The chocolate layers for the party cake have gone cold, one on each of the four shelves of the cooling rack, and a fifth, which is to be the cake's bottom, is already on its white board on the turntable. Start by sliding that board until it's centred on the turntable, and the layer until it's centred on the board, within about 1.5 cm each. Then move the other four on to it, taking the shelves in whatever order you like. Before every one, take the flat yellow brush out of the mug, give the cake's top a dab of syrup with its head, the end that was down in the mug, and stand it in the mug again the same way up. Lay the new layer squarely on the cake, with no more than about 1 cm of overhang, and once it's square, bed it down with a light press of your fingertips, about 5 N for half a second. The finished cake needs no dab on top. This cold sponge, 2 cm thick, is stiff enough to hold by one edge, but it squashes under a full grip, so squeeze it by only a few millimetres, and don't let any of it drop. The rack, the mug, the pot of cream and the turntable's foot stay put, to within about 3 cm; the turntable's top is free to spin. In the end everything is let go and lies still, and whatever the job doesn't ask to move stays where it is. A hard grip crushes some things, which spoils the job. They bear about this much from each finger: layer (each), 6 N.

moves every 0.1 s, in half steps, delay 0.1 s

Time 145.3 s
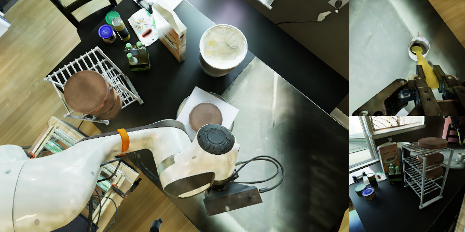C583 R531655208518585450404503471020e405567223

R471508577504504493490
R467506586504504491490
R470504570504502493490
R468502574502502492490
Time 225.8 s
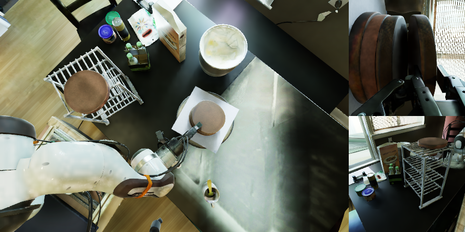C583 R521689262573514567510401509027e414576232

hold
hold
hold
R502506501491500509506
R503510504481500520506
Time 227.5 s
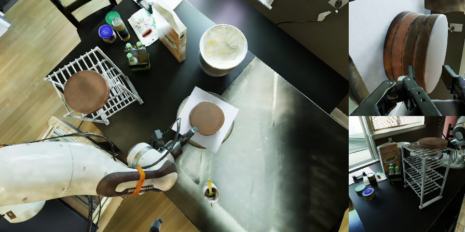C583 R513692254563552558537415537044e402567229

R496438500474502534500
R509440513471504537500
R523458525468504538500
R534476530466506537500
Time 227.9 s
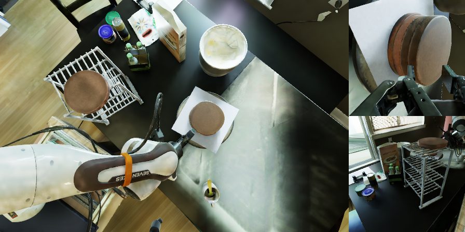C583 R512683253551571549550429550044e396562226

R543494535465508536500
R549508537464510538500
R554518535462510537500
R560526532461510539500
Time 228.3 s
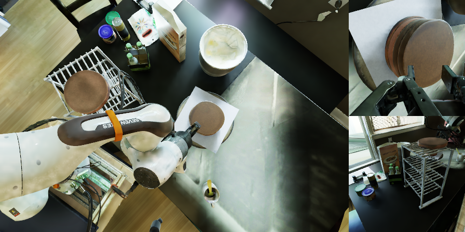C583 R516678259538585535560448561044e395563230

R561530530460510541500
R563528526457510542500
R566530525456508541500
R566530525454508540500
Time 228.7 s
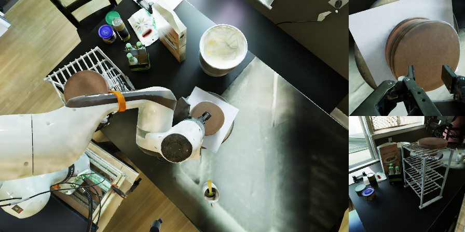C583 R521678265521596520568471567044e400569238

R560546523456508534500
R555558516461508530500
R545566509466506524500
R534558499473506518500
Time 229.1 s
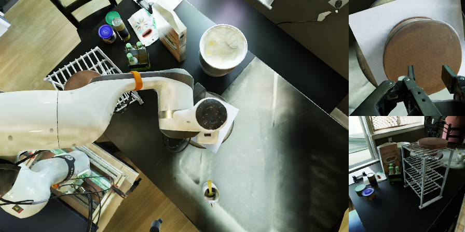C583 R527682270508599506571490570044e408578247

R524552492480506513500
R515544492485506508500
R508540493489506508500
R504536493490506506500
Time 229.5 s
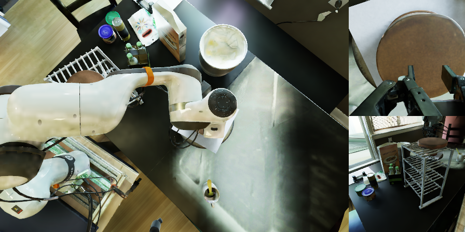C583 R530687269506600501571495570044e413585251

R503536495492506507500
R502538496492506507500
R501540498493506505500
R503536499493506505500
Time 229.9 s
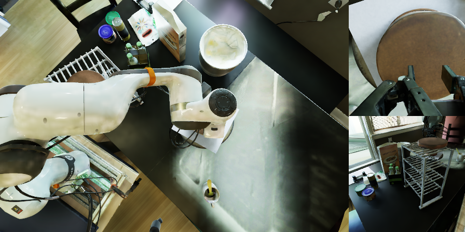C583 R530689269505600500571497570044e413586251

R502530501495506506500
R504526502496504505500
R504524502496504505500
R504522502496504505500
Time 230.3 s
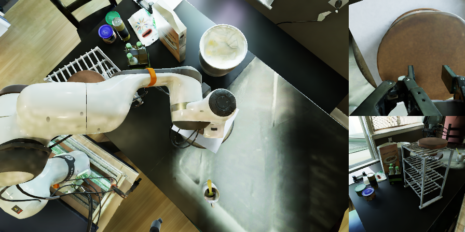C583 R530690269505600499571497570044e414587252

R504522502496504505500
R504520502496504505500
R502516501496504505500
R500508500
hold
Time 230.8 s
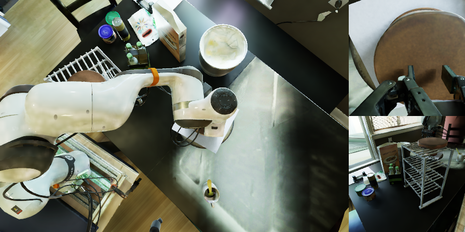C583 R530693269503600497573500569044e415589253

R498496499
R497494496
R497494496
R496496498
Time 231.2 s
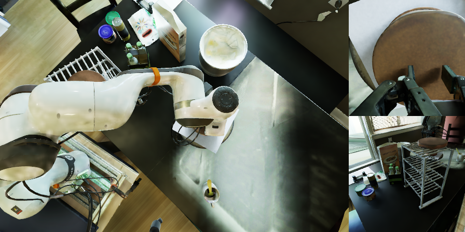C583 R531693269503600497573500568044e416590253

R496496500
R496496500
R496496500
R496496500
R496496500
R496496500
R496498500
R496498500
R496500500
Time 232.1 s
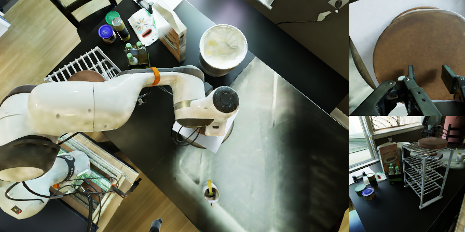C583 R531692269503600497573500568044e416590253

R496502500
R496502500
R496502500
hold
hold
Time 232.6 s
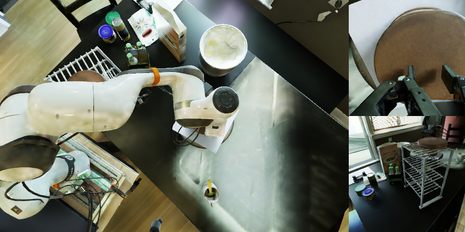C583 R530693269502600497573501568044e416590253

hold
hold
hold
hold
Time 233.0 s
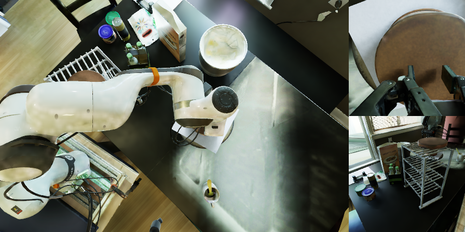C583 R530693269502600497573501568044e415589253

hold
R503508499
R503514499
R503518499
R504522500
R508526502
R510524503
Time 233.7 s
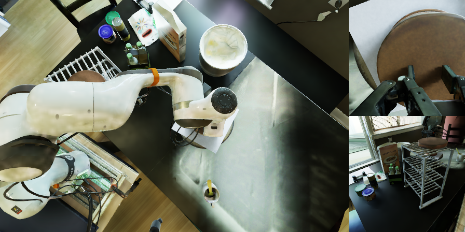C583 R529694268502600497573501568044e415589253

R510518503
R511516501
R511516501
R513516502
R511516501
R511514501
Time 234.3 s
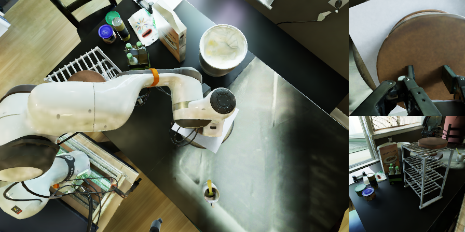C583 R529695269502600497573501568044e415589253

R511512501
R511510501
R510508503
R510506503
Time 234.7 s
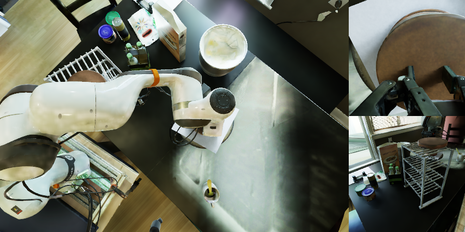C583 R529696269502600496573501568044e416590253

R510506503
R510504503
R508504502
R508504502
R508494502
R508486502
R508474502
R508464502
R504434500
R501406498
